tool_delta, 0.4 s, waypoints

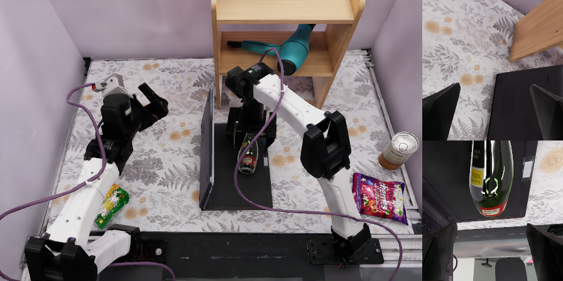R 72 849 462, -1 99 -13, 99 -1 -16, 89. L -209 726 525, 9 41 91, 85 -51 14, 90. Camera 959, -5 87 49, 100 5 0

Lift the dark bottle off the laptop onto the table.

R517498576500492504500 L500500500
